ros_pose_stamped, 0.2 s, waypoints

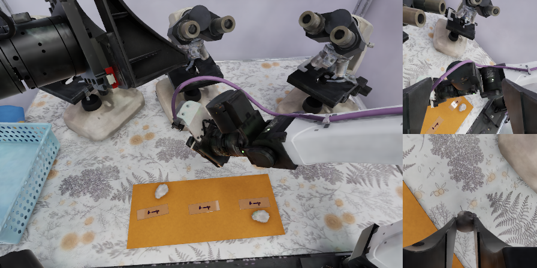R 281 -24 79, 50 54 -67, 84 -49 23, 23. L 217 42 398, 59 -80 -10, -67 -56 49, 87. Camera -47 -2 571, 61 -2 -79, -5 -100 -1
right_pose: {position: {x: 0.2812, y: -0.0236, z: 0.0791}, orientation: {x: -0.769, y: -0.496, z: -0.391, w: 0.100}}
right_gripper: {position: 0.0228}
left_pose: {position: {x: 0.2168, y: 0.0416, z: 0.3977}, orientation: {x: 0.725, y: -0.156, z: 0.503, w: 0.444}}
left_gripper: {position: 0.0872}

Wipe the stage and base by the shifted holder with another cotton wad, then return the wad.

right_pose: {position: {x: 0.2111, y: -0.0170, z: 0.0701}, orientation: {x: -0.738, y: -0.627, z: -0.236, w: 0.082}}
right_gripper: {position: 0.0000}
left_pose: {position: {x: 0.2168, y: 0.0416, z: 0.3980}, orientation: {x: 0.725, y: -0.156, z: 0.503, w: 0.444}}
left_gripper: {position: 0.0874}
